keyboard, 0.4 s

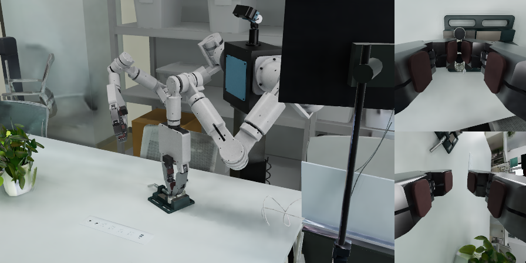R -347 691 1816, 20 51 -84, -23 -81 -54, 38. L -90 822 1535, 0 100 1, -61 -1 79, 21. Camera 885, 0 34 94, 100 0 0

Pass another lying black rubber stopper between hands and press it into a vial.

R> x1 L> r19 s1 z31
